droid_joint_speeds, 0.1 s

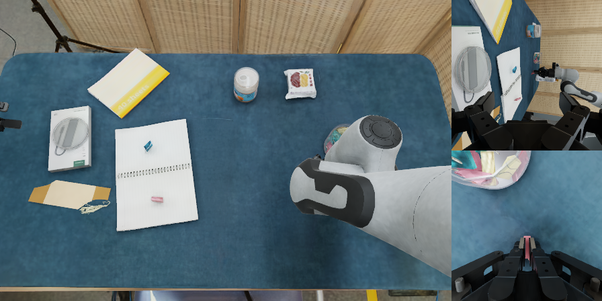R joints 4 18 -4 -142 4 160 -1, 476 -251 28, 1 0 -100, -73 -68 -1, 5. L joints 39 65 16 -55 -64 58 2, 551 536 158, 7 -96 -26, 2 -26 97, 85. Camera 234 -14 824, 37 3 -93, 7 -100 -1

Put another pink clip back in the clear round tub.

[0.04, -0.46, -0.08, -0.02, -0.10, -0.43, 0.07, 1.00, 0.00, 0.00, 0.00, 0.00, 0.00, 0.00, 0.00, 0.00]
